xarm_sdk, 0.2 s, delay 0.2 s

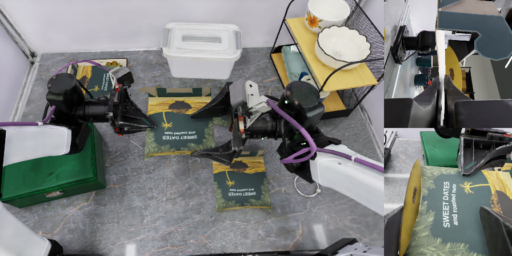R 248 -15 239, -3 100 0, 100 3 9, 84. L 290 88 208, 1 -100 -1, 1 -1 100, 2. Camera -2 -8 707, 49 1 -87, 0 -100 -1
right.set_servo_cartesian([247.9, -14.8, 239.2, 89.1, -84.6, -177.4])
right.set_gripper_position(838)
left.set_servo_cartesian([290.0, 88.1, 208.3, 90.4, 0.7, 0.7])
left.set_gripper_position(17)

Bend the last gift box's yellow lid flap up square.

right.set_servo_cartesian([252.7, -15.7, 236.5, 235.3, -89.7, 36.1])
right.set_gripper_position(847)
left.set_gripper_position(0)
